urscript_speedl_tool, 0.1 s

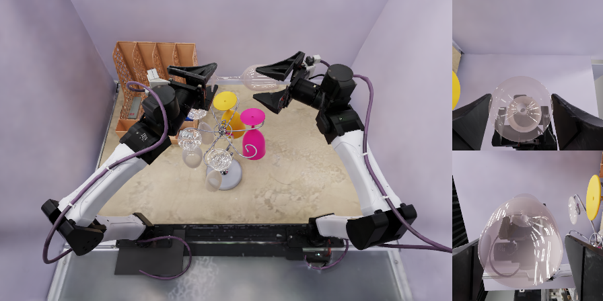R 90 493 481, -83 3 55, 1 100 -4, 89. L -42 489 496, 34 2 94, 2 -100 2, 69. Camera 951, 0 87 49, 100 0 0

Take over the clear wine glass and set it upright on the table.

speedl(in_tool([0.014, 0.002, 0.015, 0.00, -0.05, 0.00]), a=5) # right
rq_move(0) # right
speedl(in_tool([0.000, 0.000, 0.000, 0.00, 0.00, 0.00]), a=5) # left
rq_move(174) # left
